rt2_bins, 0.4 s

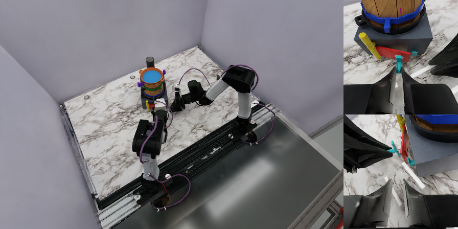R 334 -13 47, 40 87 -29, 83 -48 -30, 24. L 351 69 55, 89 -38 -26, -40 -92 -2, 10. Camera -183 311 940, 45 -29 -85, -54 -84 0

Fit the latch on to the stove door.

0 128 128 128 128 128 128 181 128 128 128 126 128 128 255
